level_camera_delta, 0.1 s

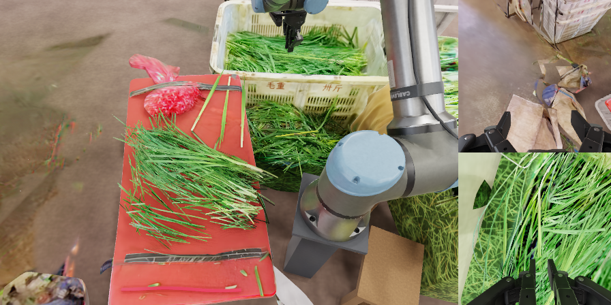R 237 811 1035, 0 100 0, -29 0 96, 20. L -322 266 -338, -47 87 14, 29 1 96, 87. Camera 1120, 0 83 56, 100 -1 0

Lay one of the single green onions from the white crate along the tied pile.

R499560499500500500499 L500500500500500500501
